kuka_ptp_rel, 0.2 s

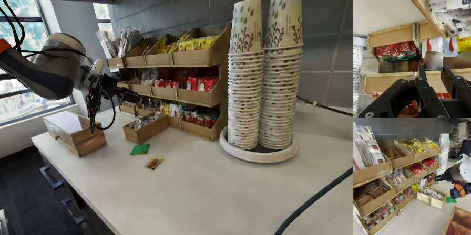R joints 2 -4 7 -141 -101 147 127, 586 19 154, 72 -42 -55, 50 87 -2, 29. Camera 208 -504 329, 66 65 -38, 66 -75 -12

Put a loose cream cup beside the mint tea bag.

PTP_REL {A1 -1.30, A2 -0.60, A3 -1.53, A4 -0.96, A5 -4.43, A6 1.80, A7 2.62}
GRIP(29.2)
